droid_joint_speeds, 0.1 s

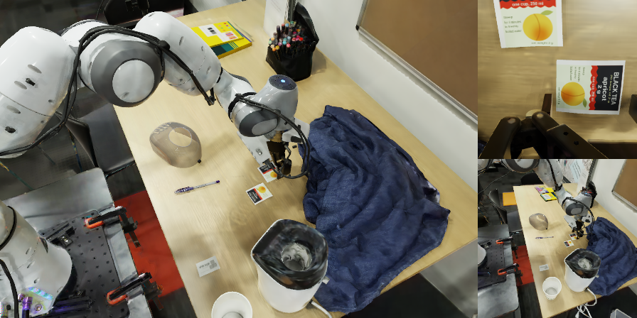R joints 17 59 -12 -87 16 144 -2, 681 74 10, -1 -2 -100, 1 100 -2, 79. Camera 261 -475 904, 30 55 -78, 88 -47 0

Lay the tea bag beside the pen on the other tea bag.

[-0.02, 0.02, 0.01, 0.07, -0.03, -0.09, 0.02, 0.12]
